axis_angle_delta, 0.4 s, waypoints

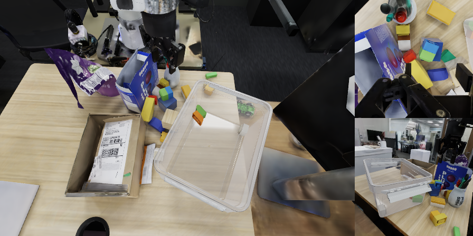R 393 161 195, 0 1 -100, 69 72 1, 64. Camera 753 194 554, -46 1 -89, 1 100 1

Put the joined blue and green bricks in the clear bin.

position: 1.7 0.3 -8.5; rotation: -0.11 0.07 -0.99 21.7; gripper: 6.1
